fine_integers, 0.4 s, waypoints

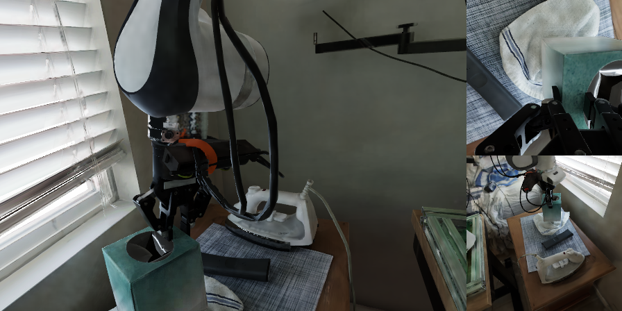R 494 5 175, 9 16 -98, 48 86 18, 28. Camera 258 335 461, 33 -88 -35, -94 -33 -7
49388,504,17523,7849,29823,2708,2786

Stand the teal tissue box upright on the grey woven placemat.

48743,603,18247,8007,29846,2558,2775
